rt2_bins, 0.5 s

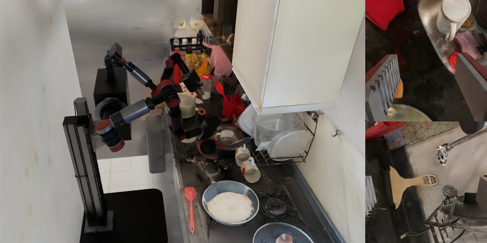R 583 -138 212, 86 49 -15, 31 -27 91, 70. L 529 207 204, 51 -23 -83, -42 -91 -1, 40. Camera 154 -1553 1226, 12 82 -56, 99 -14 0

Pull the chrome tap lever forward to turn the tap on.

1 128 128 128 128 128 128 0 128 128 128 128 128 128 112
